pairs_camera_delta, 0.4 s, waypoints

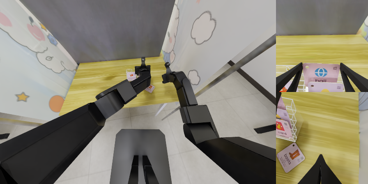R 210 -117 641, -19 -14 97, 95 -29 15, 0. L 32 -216 672, -9 -61 79, 99 -9 5, 78. Base. Camera 596, -1 -50 -86

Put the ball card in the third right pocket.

L: position x=+3 y=+7 z=+3 rotation rx=-0.6 ry=+0.2 rz=+0.1 grip=-3 | base forward=+0 left=+0 turn_left=+0.0
